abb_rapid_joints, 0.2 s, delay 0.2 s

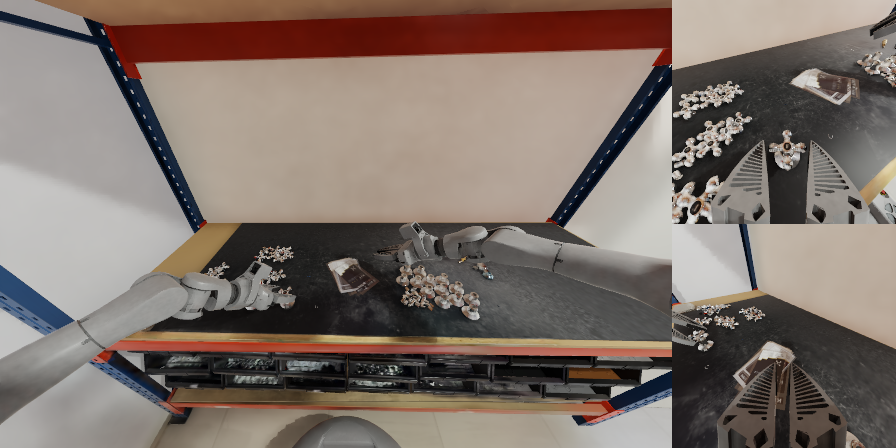R joints 6 -69 -76 -101 64 -18 18, 648 -126 152, 53 63 -57, 76 -64 0, 22. L joints 65 66 1 -123 -61 47 0, 519 243 66, 58 -34 -74, -50 -87 0, 75. Base. Camera 59 26 665, 85 3 -53, 2 -100 -2
T_ROB_R: MoveAbsJ [5.8,-69.4,-75.6,-101.4,64.2,-18.5,17.6], vmax, fine, tool0;
T_ROB_R: g_MoveTo 21.7;
T_ROB_L: MoveAbsJ [64.5,65.6,1.3,-122.6,-60.9,47.3,-0.3], vmax, fine, tool0;
T_ROB_L: g_MoveTo 75.4;
Set_base [0.0,0.0,0.0];

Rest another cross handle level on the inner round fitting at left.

T_ROB_R: g_MoveTo 22.9;
T_ROB_L: MoveAbsJ [66.2,66.3,-2.2,-123.9,-62.8,48.2,0.0], vmax, fine, tool0;
T_ROB_L: g_MoveTo 75.8;
